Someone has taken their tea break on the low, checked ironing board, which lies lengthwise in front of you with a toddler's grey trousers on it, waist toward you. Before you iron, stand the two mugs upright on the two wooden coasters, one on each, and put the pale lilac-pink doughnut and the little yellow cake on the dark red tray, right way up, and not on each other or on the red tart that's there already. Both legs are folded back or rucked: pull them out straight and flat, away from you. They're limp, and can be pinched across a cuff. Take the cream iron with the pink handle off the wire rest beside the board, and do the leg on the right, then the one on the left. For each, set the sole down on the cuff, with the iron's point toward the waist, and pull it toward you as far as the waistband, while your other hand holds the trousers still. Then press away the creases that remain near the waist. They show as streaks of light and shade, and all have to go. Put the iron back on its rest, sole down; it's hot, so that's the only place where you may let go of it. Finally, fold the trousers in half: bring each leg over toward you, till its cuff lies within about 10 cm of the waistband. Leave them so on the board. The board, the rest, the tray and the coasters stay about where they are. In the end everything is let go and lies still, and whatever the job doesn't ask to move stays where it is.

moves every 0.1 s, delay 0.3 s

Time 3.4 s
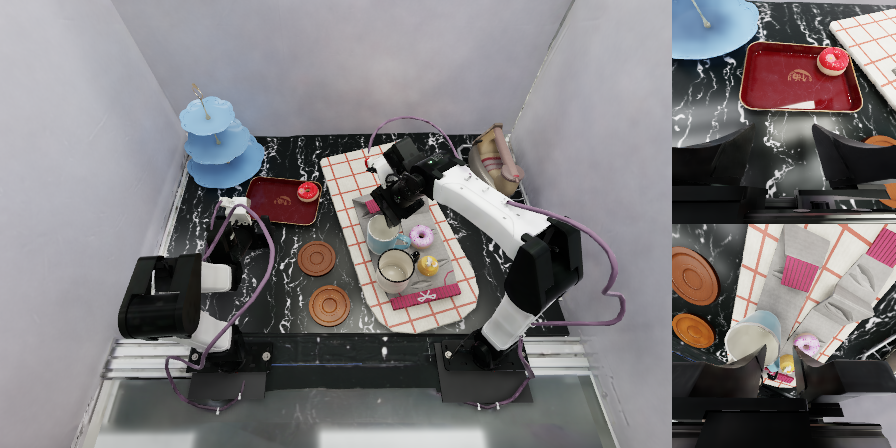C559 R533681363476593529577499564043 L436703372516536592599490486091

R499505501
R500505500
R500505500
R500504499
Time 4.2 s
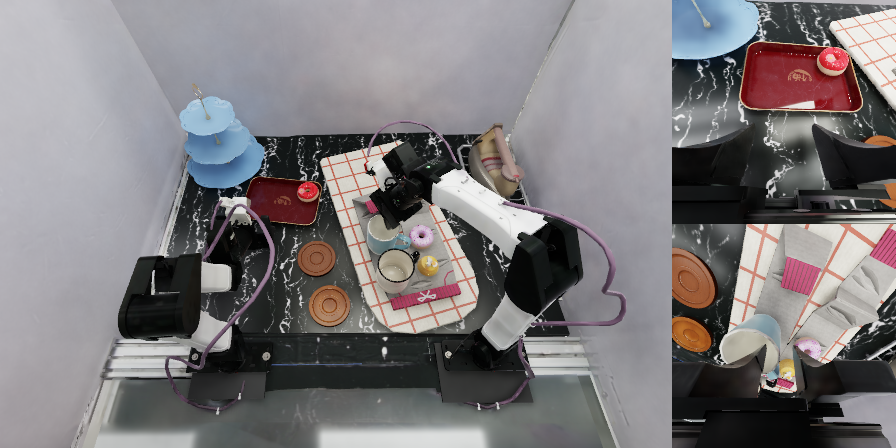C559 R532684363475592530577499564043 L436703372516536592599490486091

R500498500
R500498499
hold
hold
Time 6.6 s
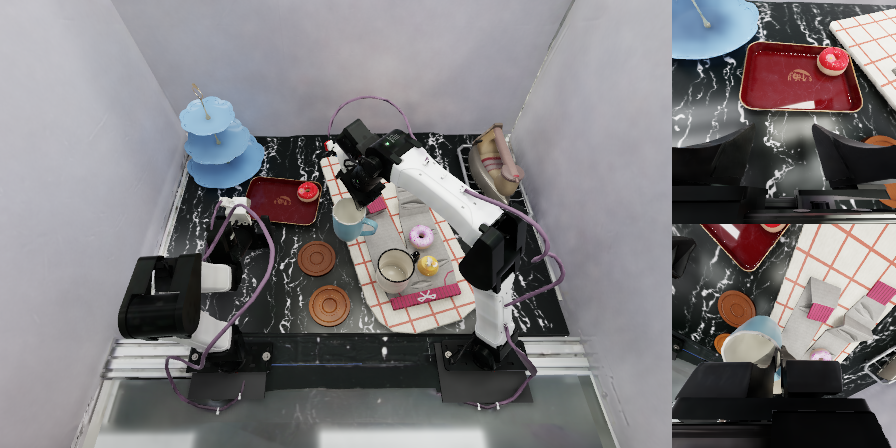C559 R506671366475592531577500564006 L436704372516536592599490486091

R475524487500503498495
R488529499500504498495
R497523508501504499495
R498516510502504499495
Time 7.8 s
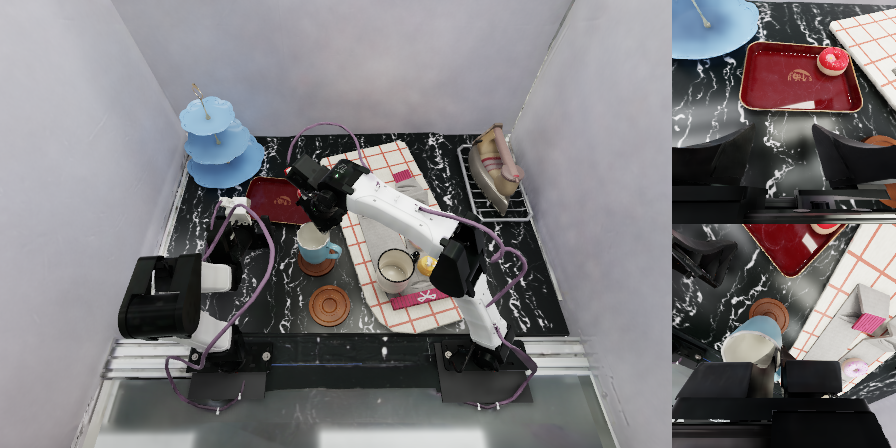C559 R487678355476592531578499563006 L436704372516536592599490486091

R499502503
R499501503
R499499502
R500498501
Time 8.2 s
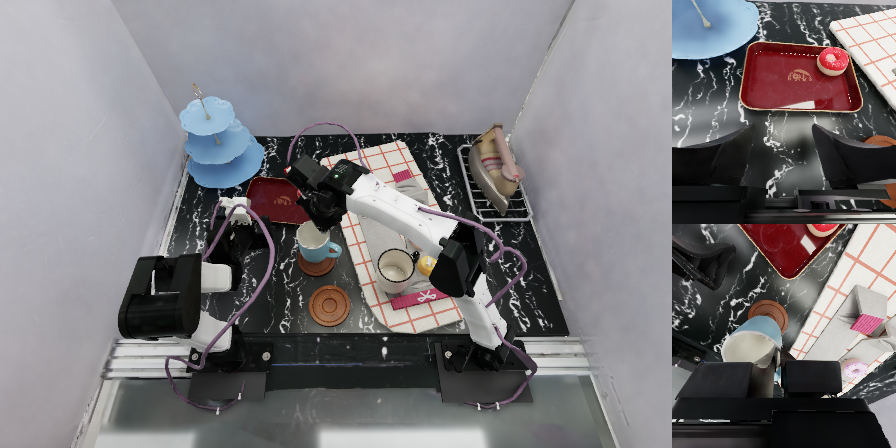C559 R487679356477592532578498563006 L436704372516536592599490486091

R500497499
R500498499
R500498499
R501499498
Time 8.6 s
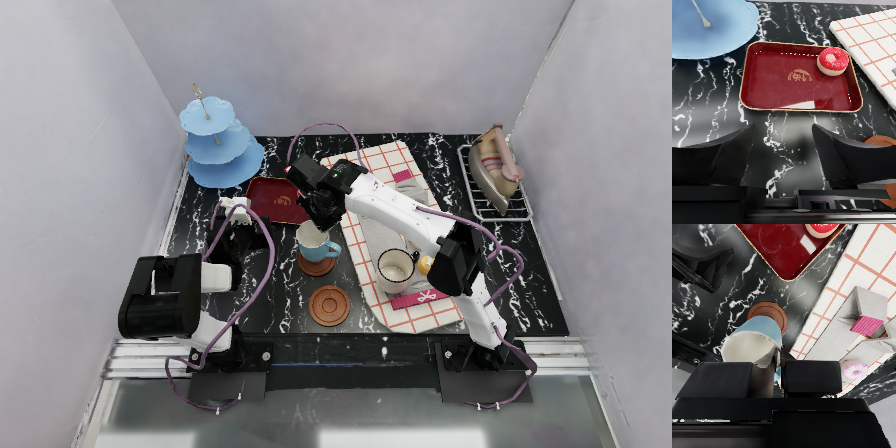C559 R486679356477592532578498562006 L436704372516536592599490486091

R501500498
R501500498
R501500498
R499508500501499501495
R497515501501499502495
R498521501
R499518500501500502495
R498508500502499503495
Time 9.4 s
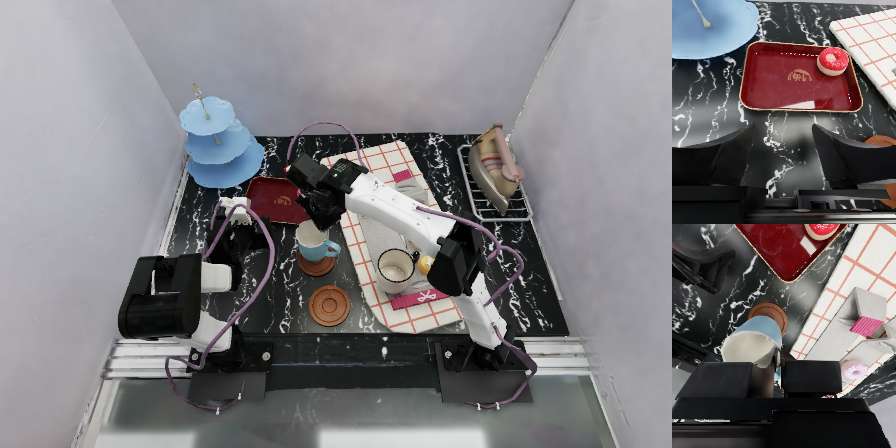C559 R486680357477592532578498562006 L436704372516536592599490486091

R498502500502499503495
R498500500502499503495
hold
hold
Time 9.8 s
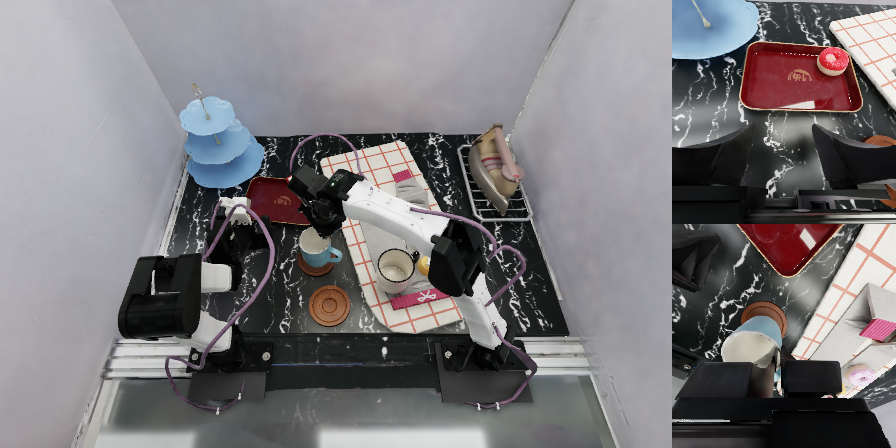C559 R487687356479593531578497562006 L436704372516536592599490486091

hold
hold
hold
hold
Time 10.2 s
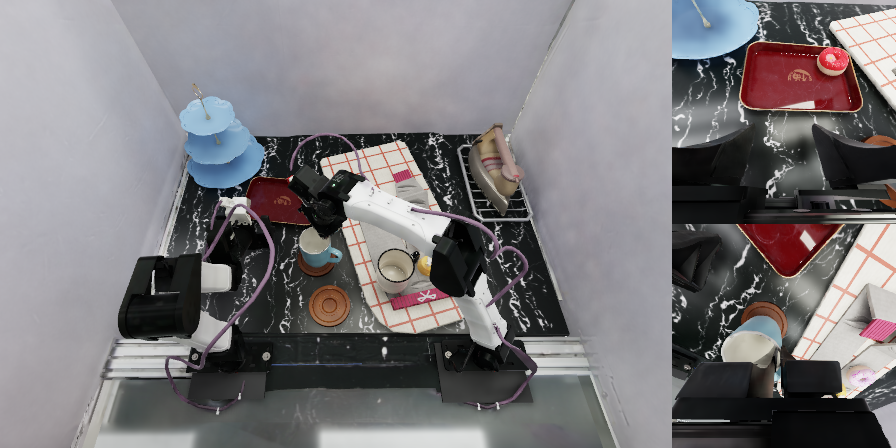C559 R487687356478592531578498562006 L436704372516536592599490486091

hold
hold
R500500499500500500527
R501500499499500500527
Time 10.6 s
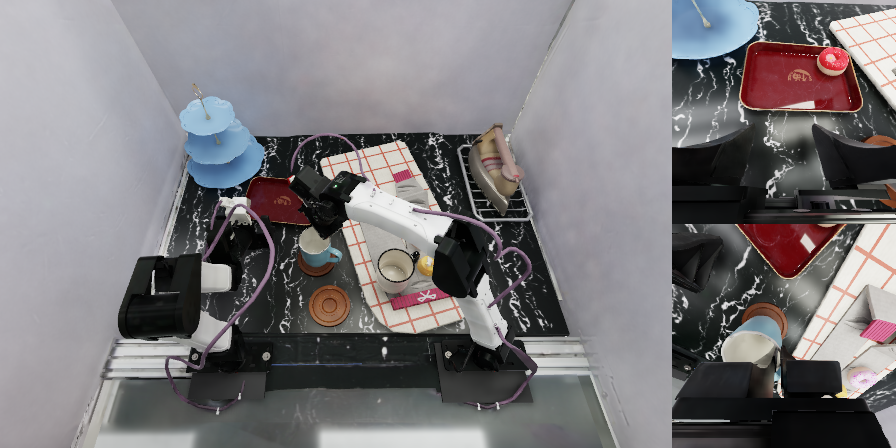C559 R487687356477592532578498562006 L436704372516536592599490486091

R502500499499500499524
R504501497
R509488493497500496500
R515475489495500493500
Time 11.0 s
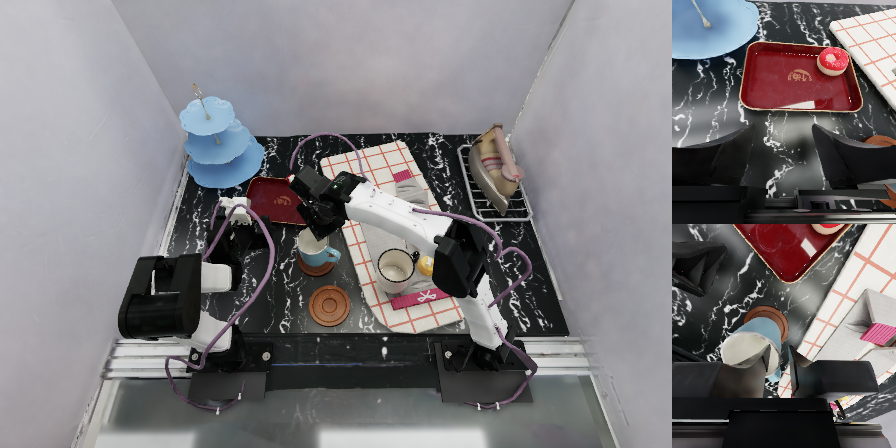C559 R486687357475591533578499562030 L436704372516536592599490486091

R515449488497498496500
R513432488499497500500
R531455472498494498505
R550481456497491496505
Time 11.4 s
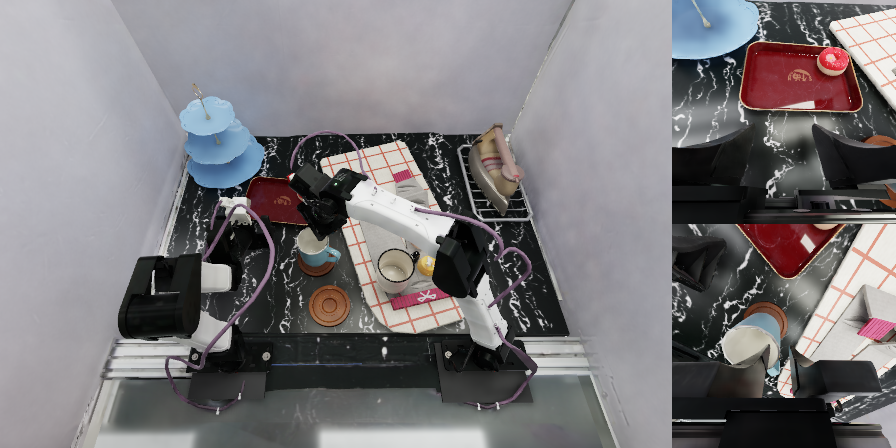C559 R487683356476591533578498562031 L436704372516536592599490486091

R570506440494489492506
R571509439495488494500
R558508447498488498505
R550511452498489498500
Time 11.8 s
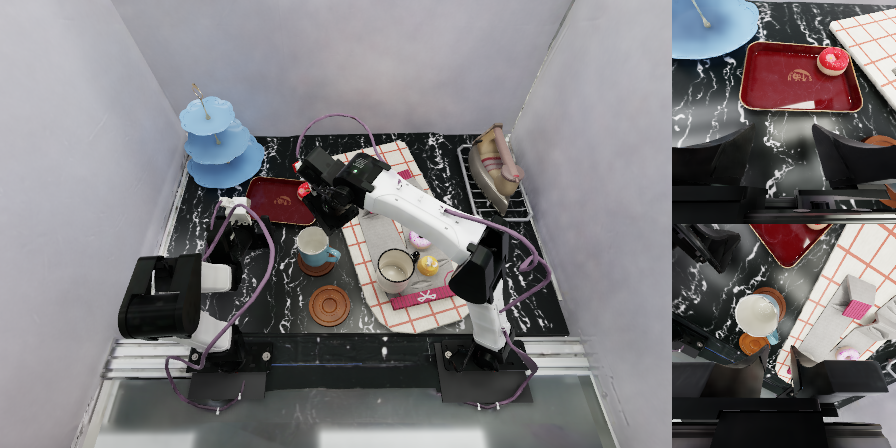C559 R497670348476592530576499565036 L436704372516536592599490486091

R537512462498491498500
R527511470498492498500
R513508483499494498500
R504507491499496498500
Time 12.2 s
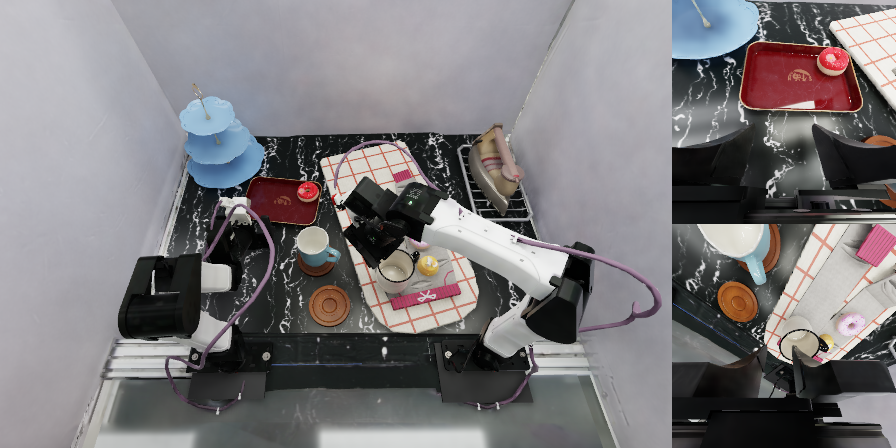C559 R518671330476594525570499572040 L436704372516536592599490486091

R498506497499497498500
R498506498498498498500
R498506498498498498500
R499507497498498498500
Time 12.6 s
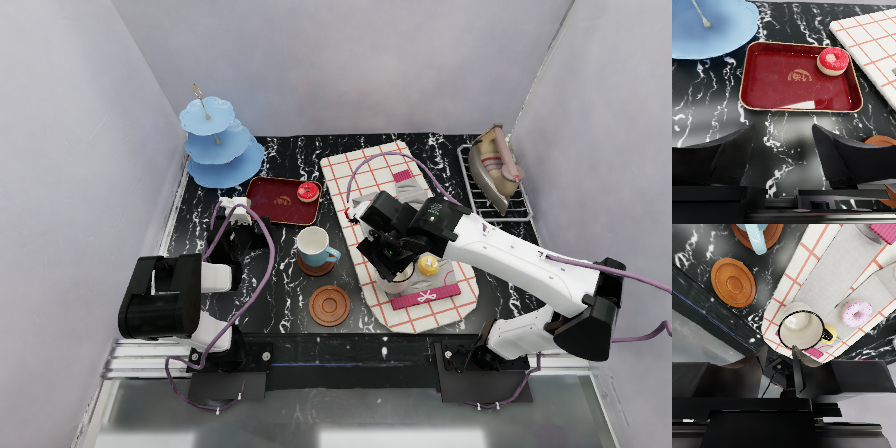C559 R524672325475594524567499574040 L436704372516536592599490486091

R499507498499498498500
R499506498499498498500
R499505499
R499503500
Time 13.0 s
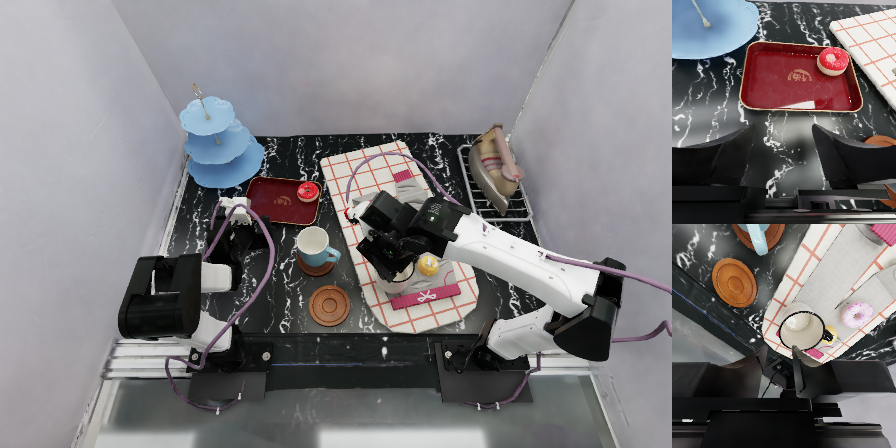C559 R523672324475594523567499575040 L436704372516536592599490486091

hold
hold
hold
R497510502501501501500
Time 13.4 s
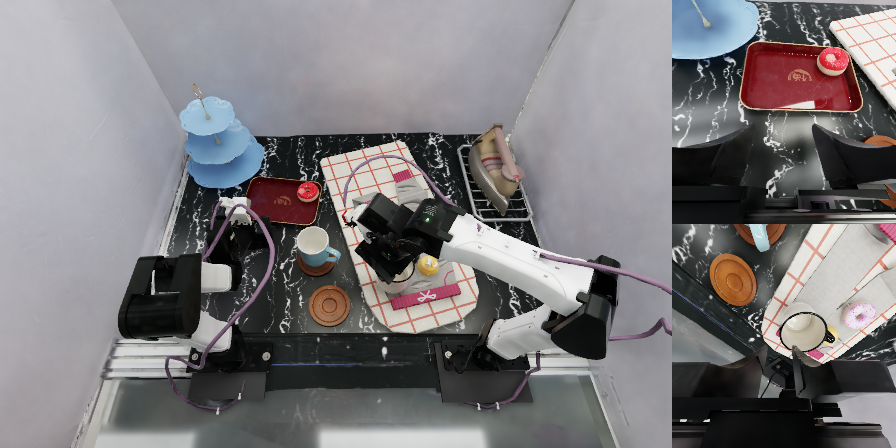C559 R523673324476595522565499576040 L436704372516536592599490486091

R493520505502501503500
R494531504
R495534504502501502500
R496528503501501502500
R498522502501501501500
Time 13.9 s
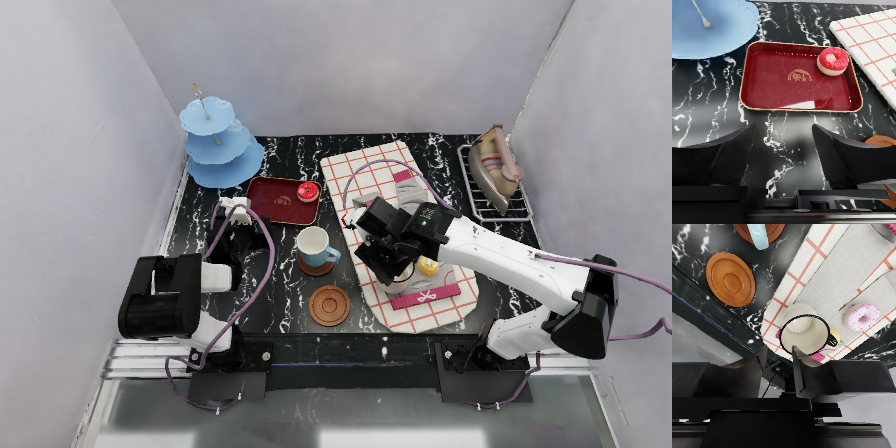C559 R523678324477595522565499576040 L436704372516536592599490486091

R497511503
R497505502
R497500502
R498499502
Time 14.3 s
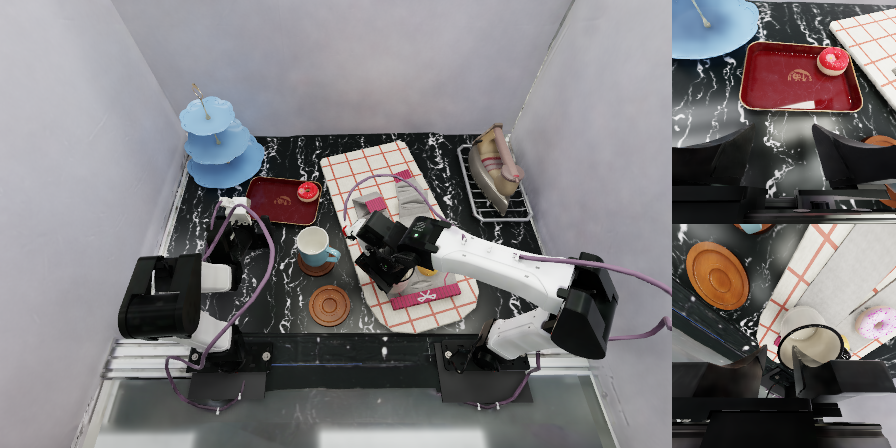C559 R524688324478595521565499576040 L436704372516536592599490486091

hold
hold
hold
R500500501500501500460
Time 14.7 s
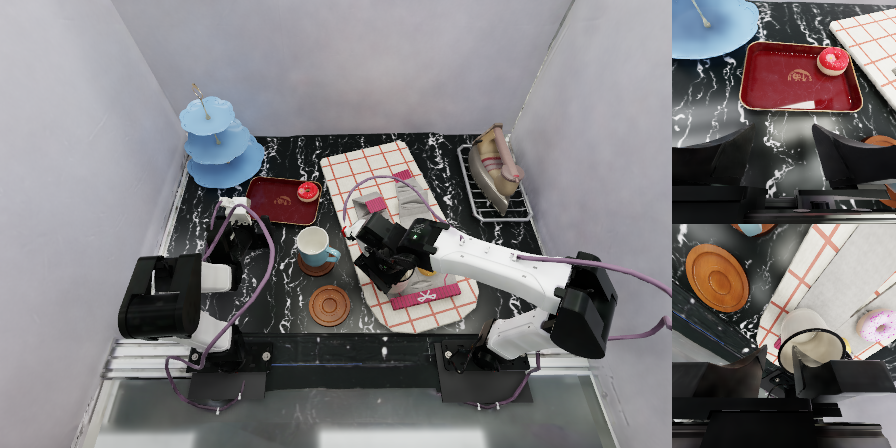C559 R523688324477595522565499576040 L436704372516536592599490486091

R500500501500501500460
R500500501500501500473
R501500501501500500495
R501499501501500500495
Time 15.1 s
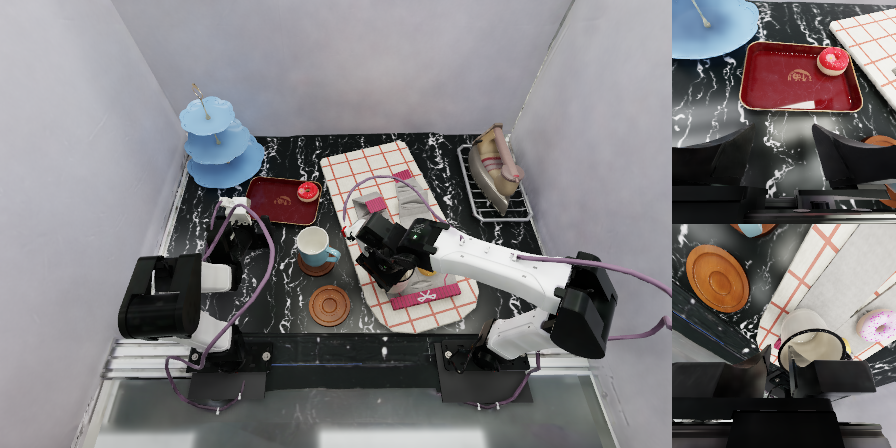C559 R523688324476595522565499576017 L436704372516536592599490486091

R501499501501500500495
R505488499499500498495
R509478496498500496495
R495461493499498498495
R479445493502495502495
R456452485503489505495
R445468477503485504495
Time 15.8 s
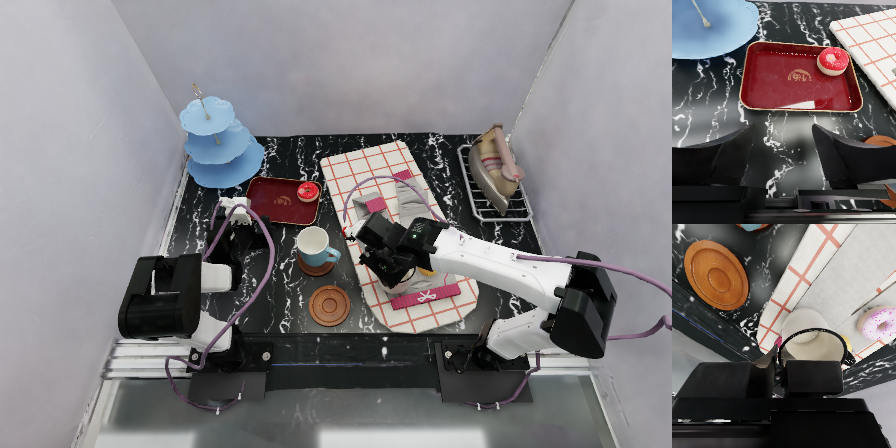C559 R524687323479596520565499576006 L436704372516536592599490486091

R444487469501483501495
R445497468501483499495
R444495470501484501495
R441490471502484503495
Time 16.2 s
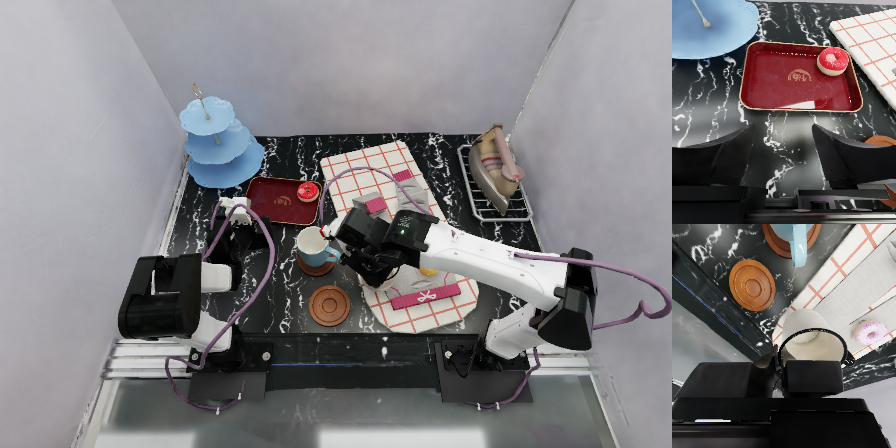C559 R511677318474595518555499583006 L436704372516536592599490486091

R445491477502486506495
R452496481502488506495
R472503490502492505495
R484506497502495504495
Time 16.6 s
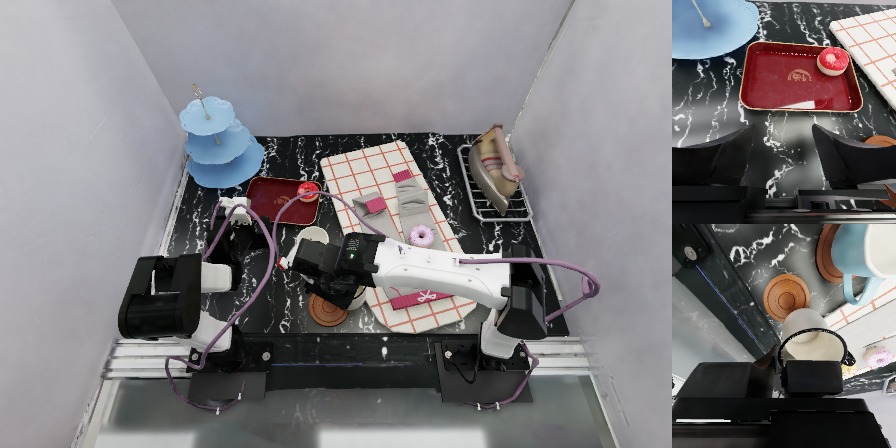C559 R493681307474596512539499592006 L436704372516536592599490486091

R489499501502497505495
R493495502502497505495
R494492501501498504495
R494491501501498504495
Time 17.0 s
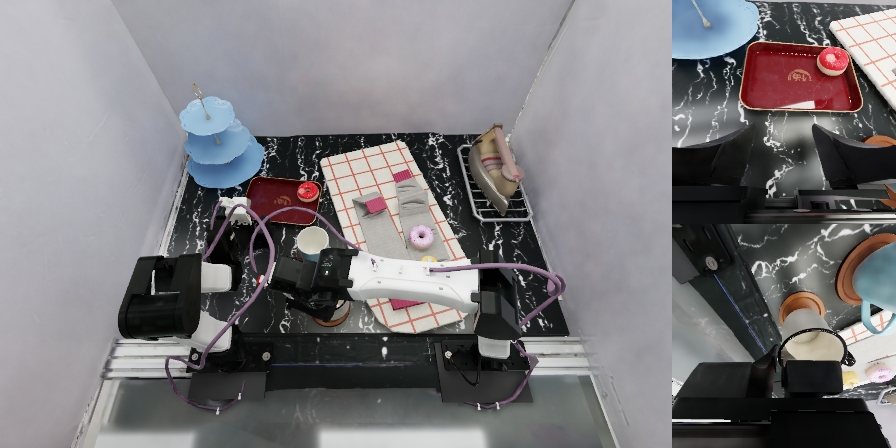C559 R486685303474596510533499594006 L436704372516536592599490486091

R495490501501498504495
R495490501501498504495
R495490501501498504495
R495491501501498503495
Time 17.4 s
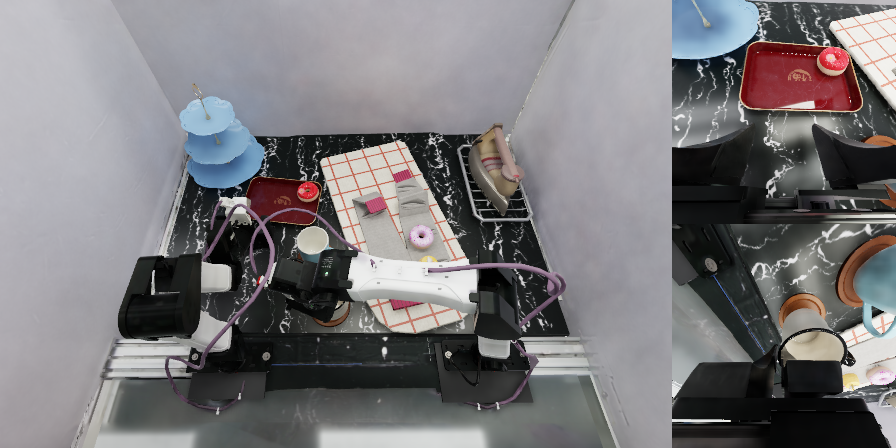C559 R485686303473596510533499594006 L436704372516536592599490486091

R496491501501499503495
R497491500501499503495
R497491500
R497491500
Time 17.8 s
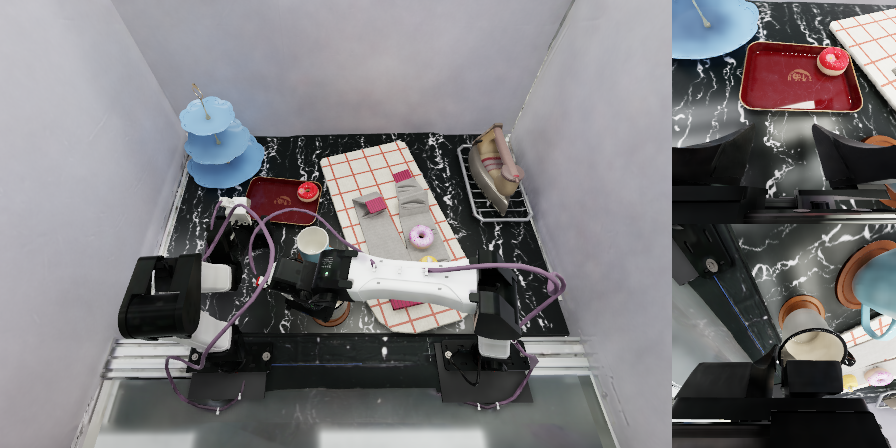C559 R485686304473596510531499595006 L436704372516536592599490486091

R497492500
R497492500
R499494500
R500496500
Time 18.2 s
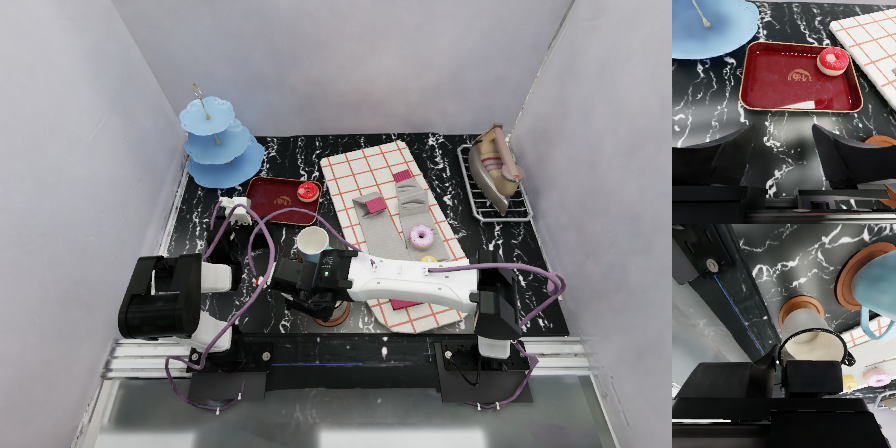C559 R485686304472595511531498595006 L436704372516536592599490486091

R500499499
hold
R500502500
R501502500
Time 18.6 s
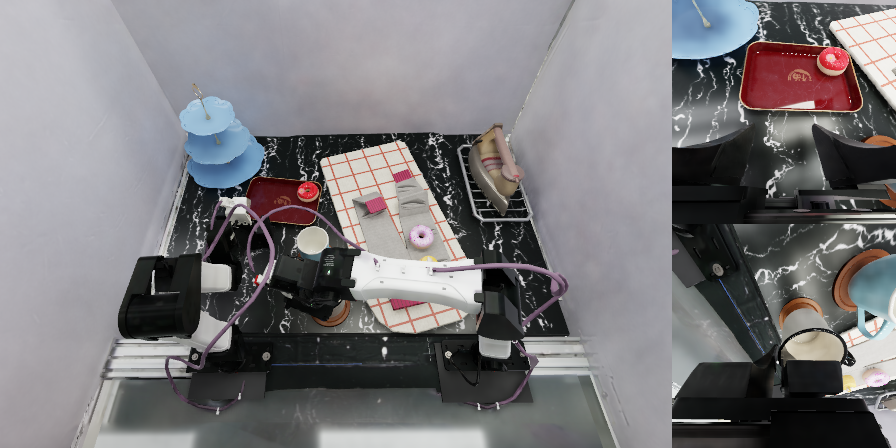C559 R484684304470595511531499595006 L436704372516537592599490486091

R501502501
R501502501
R501502501
R500502501
R501502501
R500502501
R498510501500501500495
R496518502500501501495
R497524501
R501529501
R504526500499501498495
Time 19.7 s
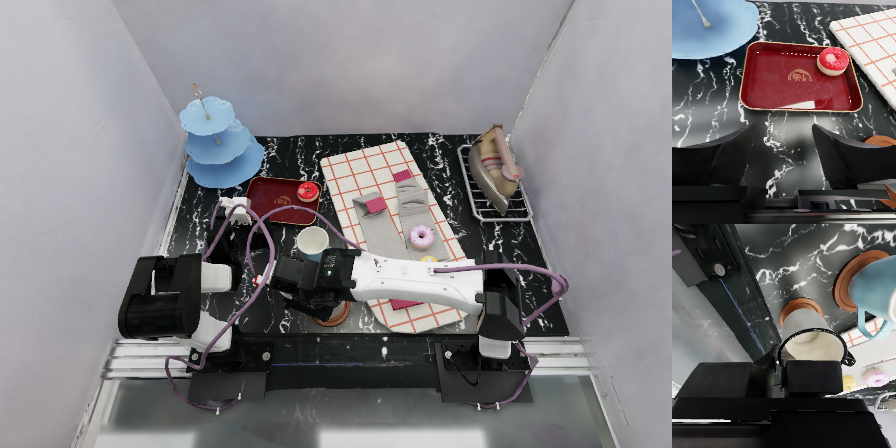C559 R483684304469594511530499595006 L436704372516537592599490486091

R505521500499501498495
R503515500
R503512500
R503510500
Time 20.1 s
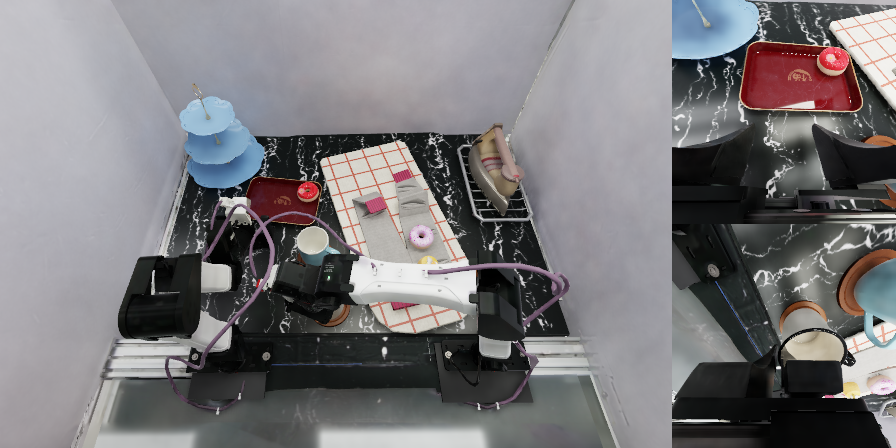C559 R483689304469594511530499595006 L436704372516537592599490486091

R504510500
R504510500
R505510500
R505508500
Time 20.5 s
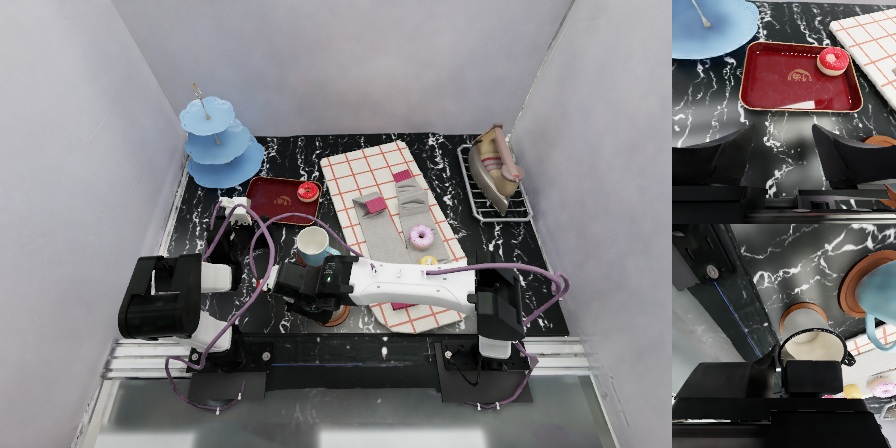C559 R483690304468594511530499595006 L436704372516537592599490486091

R503506500
R501503500
R500502500
R500502500
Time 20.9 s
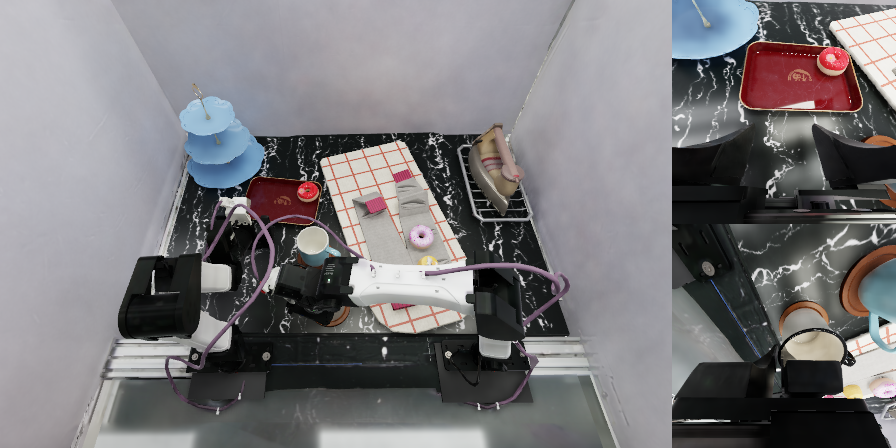C559 R484692304469595511530499595006 L436704372516537592599490486091

R500502500
R500502499
R500502499
R500502500
R500502500
R500502500
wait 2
R500502500500500499527
R500501500500500499527
R500500500500500499523 L501496494495500500500
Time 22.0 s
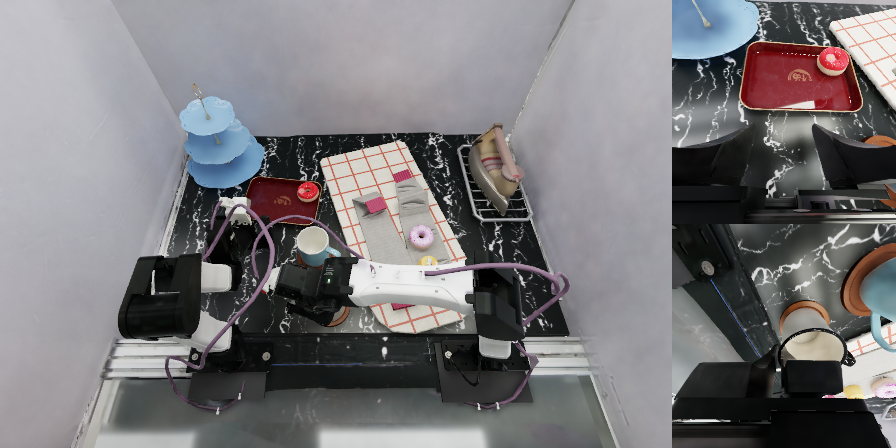C559 R484692303469595511531499595006 L436704372516537592599490486091

L501492489490500499500
R507488499500500496500 L503468488490500500500
R513476498499500494500 L504444492492501500500
R514454500500502495500 L514430493494503502500
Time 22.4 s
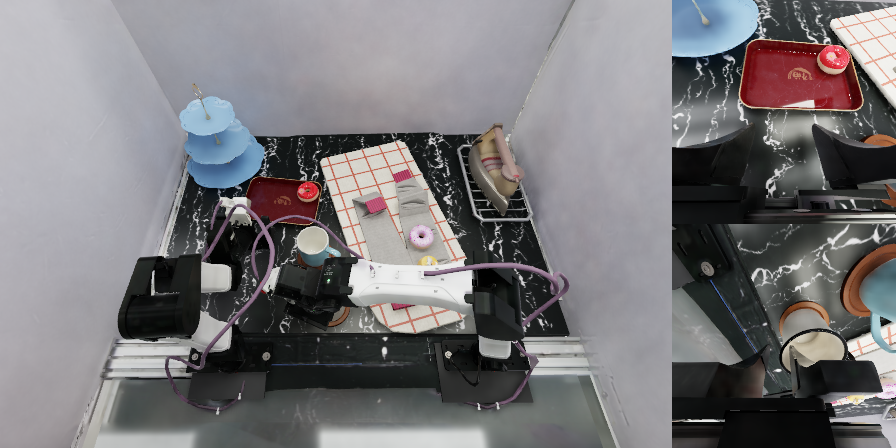C559 R484692303469595511531499595032 L436704371516539591599490486091

R517439503500504497500 L524431489493505503500
R538443511501514498506 L543449482490509505500
R560454518501522498506 L553462478488511506500
R584471525500529496509 L562478475487513508495
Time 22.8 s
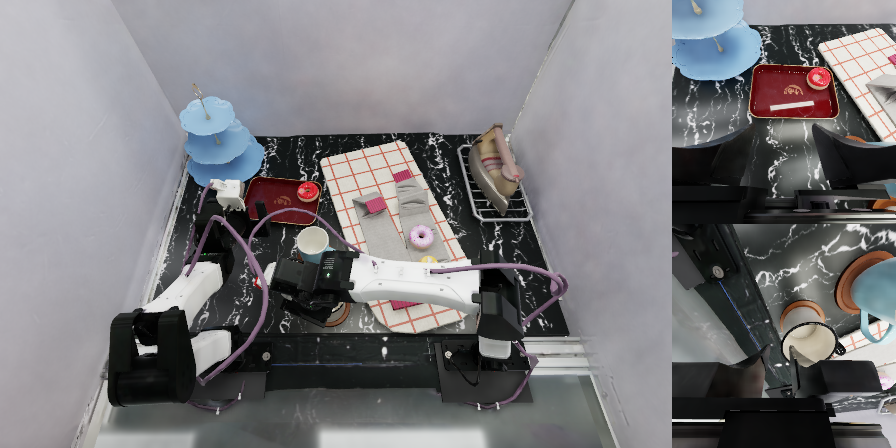C559 R483683304469594511531499595032 L438682372517537591598492485091

R593479528501532496505 L566485475489514508495
R593487527501532496508 L569492475490514509495
R591492525500531495506 L571498476490515508500
R589495524500531495509 L572505478490515509500
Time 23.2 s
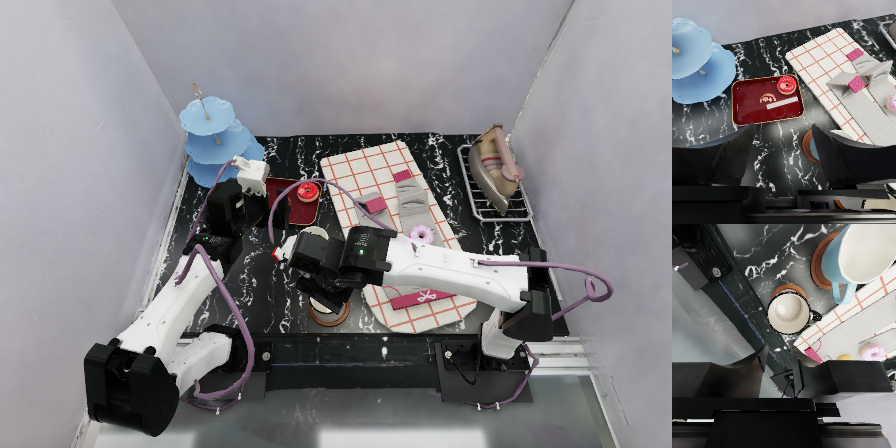C559 R496668309469593518548499588040 L458667367530542586595496468088

R588495523499530496506 L572508479491515508500
R587495522500529496509 L572511479492516508500
R587495521499528496506 L572512479493516507500
R585496520499527496509 L572515480493516507494
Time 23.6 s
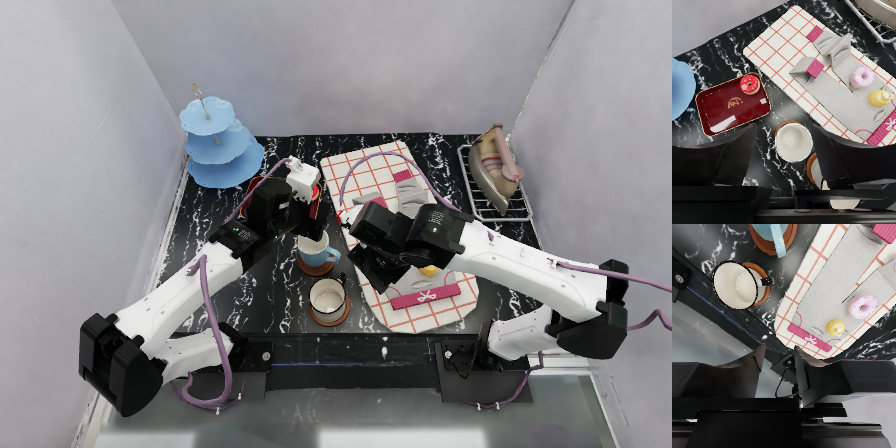C559 R522663318475593528573499568049 L483666359544552573585501448085

R584497519498526496505 L573517480493516507494
R581498518498524496508 L573520480493517507494
R578498517497522497505 L572523479493518507500
R576498516496522498509 L571526477492518507500
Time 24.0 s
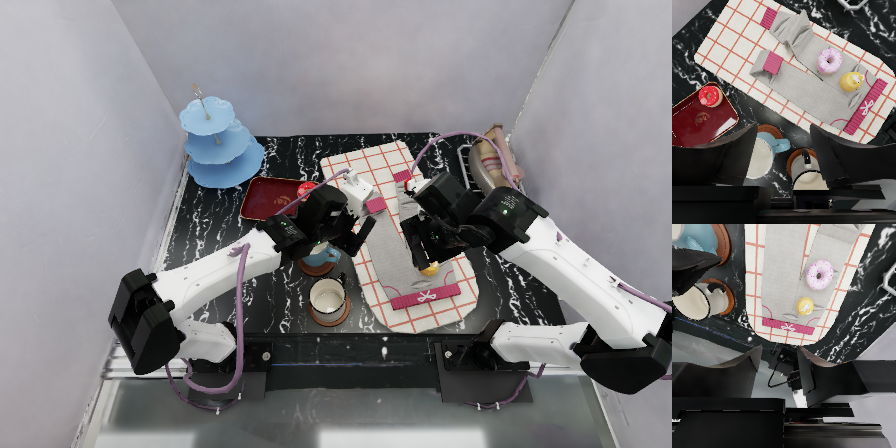C559 R547658328485591538592499539059 L507672351553562558572503431082

R575496516496522500506 L571527476492519507500
R567493516498521501508 L567526476492519507500
R560491517499519501505 L562525477493519507500
R546494513499514501506 L548518482495515505500
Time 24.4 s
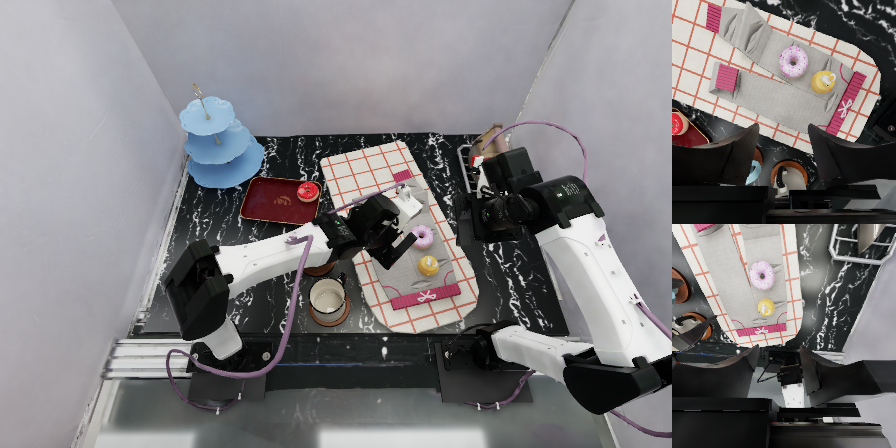C559 R574656336500591542600497506068 L529681345556570545559504420078

R536495512499511502500 L538512486496512503500
R520498506499505502500 L521505490497508502500
R508498503 L511500493498506501500
R499499500500497501500 L504498494499504501500
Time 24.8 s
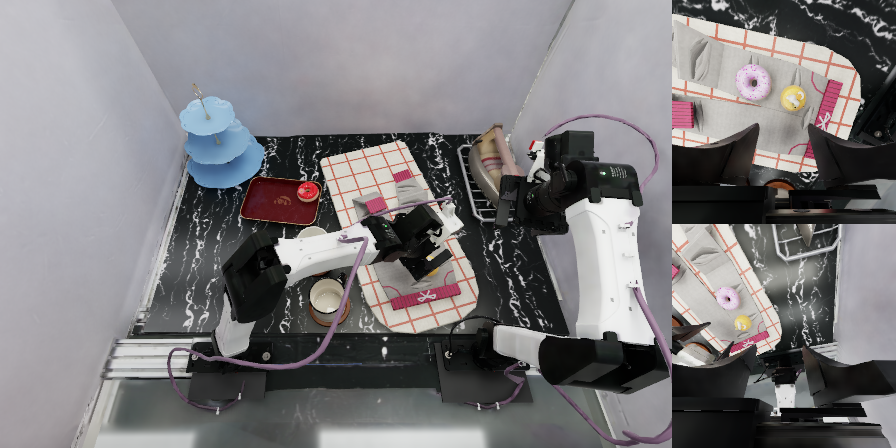C559 R594654341511591540598497480075 L548689339557576532546502411078

R497499500500497501500 L503498494499504501500
R497499500500497501500 L503498494499503500500
R497499500 L504497495499503500500
R497499500 L504498495499503500500
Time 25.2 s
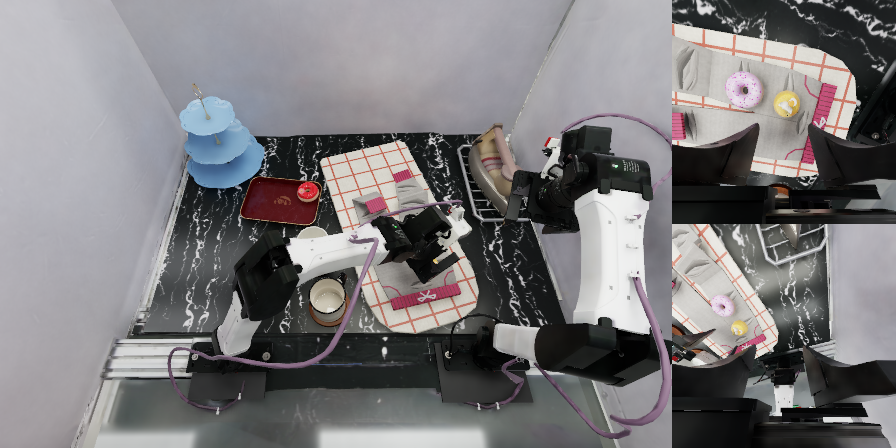C559 R599654342512591539597498474076 L551690338557577529544501410078

R498500499 L503499496
L501501498
R499501498 L499504499
L499503500
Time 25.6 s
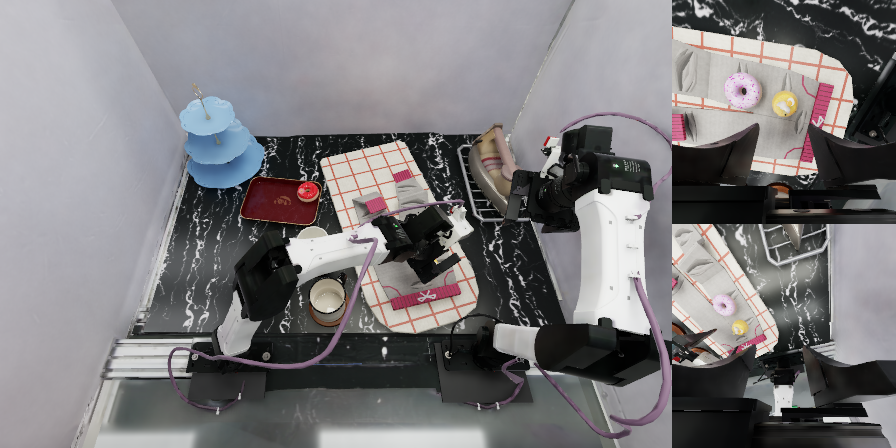C559 R599653342511591540597498476076 L552689338558577528542501409078

hold
hold
hold
hold
